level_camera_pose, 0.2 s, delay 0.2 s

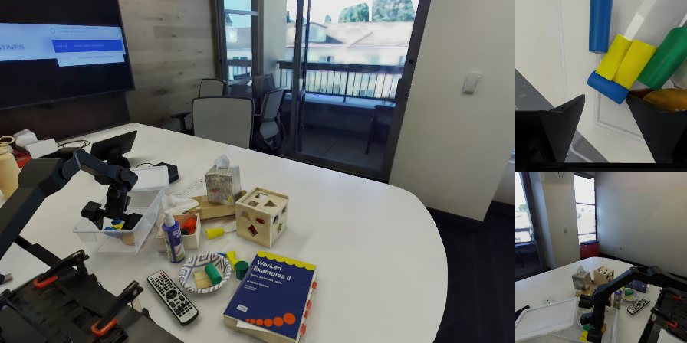R -528 601 776, -38 92 7, 93 38 5, 65. Camera 640, -1 43 90, 100 1 0
R368650444462592507593538505065

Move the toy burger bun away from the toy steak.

R368650447463593507593537505065
